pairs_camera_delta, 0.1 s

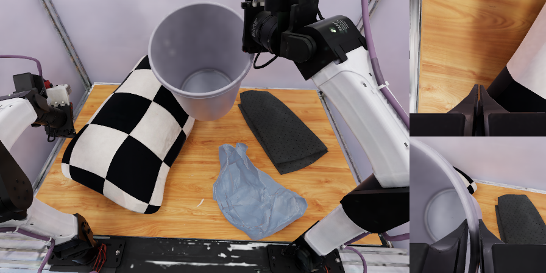R 102 -237 527, -16 -58 80, 99 -13 10, 11. L -439 -10 741, -7 9 99, 99 -10 8, 0. Camera 712, 1 -62 -78

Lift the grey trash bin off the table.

R: position x=+6 y=-24 z=-31 rotation rx=+7.0 ry=-3.3 rz=+4.3 grip=-11 | L: position x=+1 y=+5 z=+1 rotation rx=-1.2 ry=+0.3 rz=-0.4
